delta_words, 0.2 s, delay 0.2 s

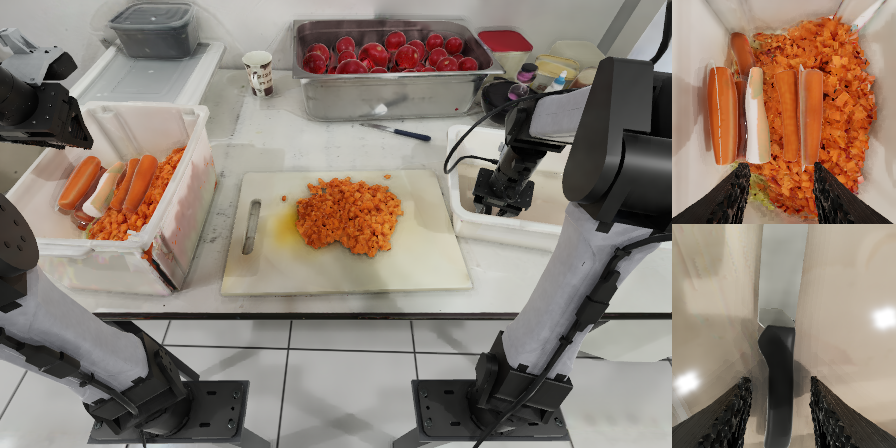R 328 543 451, 6 99 11, 91 -1 -40, 39. L -386 319 397, 2 92 40, 100 -1 -3, 42. Camera 562, 1 79 61, 100 -1 0

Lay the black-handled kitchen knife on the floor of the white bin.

R up 31 tipaway 0 open 1 L right 0 open 1
